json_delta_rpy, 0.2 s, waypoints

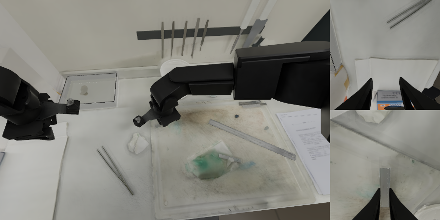R 462 18 45, 0 -2 -100, 88 47 -1, 13. L 377 325 177, -2 8 -100, -98 -21 0, 42. Base. Camera 219 27 543, 51 -2 -86, -2 -100 1

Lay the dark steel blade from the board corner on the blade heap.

{"right": {"position": {"x": 5.8, "y": -26.7, "z": 1.8}, "rotation": {"roll": 0.2, "pitch": 0.2, "yaw": -2.4}, "grip": 0.08}, "left": {"grip": 0.44}}
